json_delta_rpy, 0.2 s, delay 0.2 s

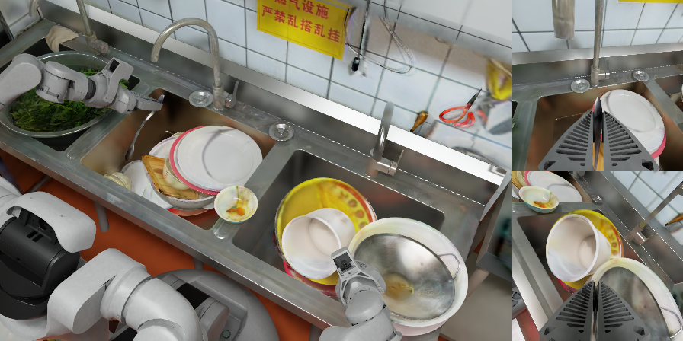R 398 -406 367, 64 25 -73, 70 -58 41, 6. L 568 307 410, 68 -23 -69, -26 -96 7, 15. Camera -174 -462 1418, 53 30 -79, 50 -86 1

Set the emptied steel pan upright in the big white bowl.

{"right": {"position": {"x": -1.0, "y": 0.2, "z": -2.9}, "grip": 0.00}, "left": {"grip": 0.00}}
